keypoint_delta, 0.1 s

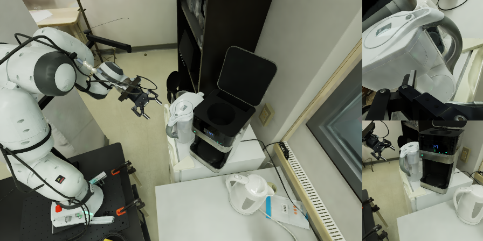R -128 732 611, 75 44 -49, -66 49 -57, 88. Camera 943, 0 80 61, 100 0 0

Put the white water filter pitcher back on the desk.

R498512492499493492498454468
